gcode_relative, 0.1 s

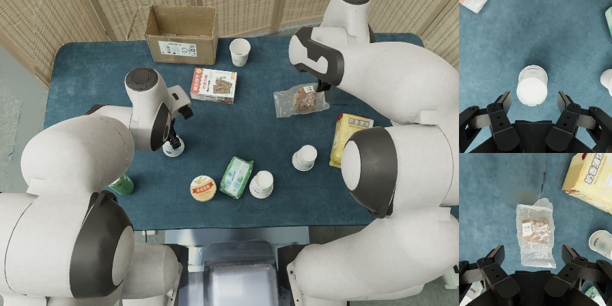R 560 -249 170, -1 1 -100, -99 -14 1, 85. L 387 203 118, 0 0 -100, -83 -55 0, 67. Camera 17 15 1063, 31 0 -95, 0 -100 0

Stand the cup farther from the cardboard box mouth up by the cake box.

T1 G91 G1 X-0.5 Y2.3 Z1.5 A0.0 B0.0 C0.0 S84.7
T2 G91 G1 X0.0 Y0.0 Z0.0 A0.0 B0.0 C0.0 S67.0
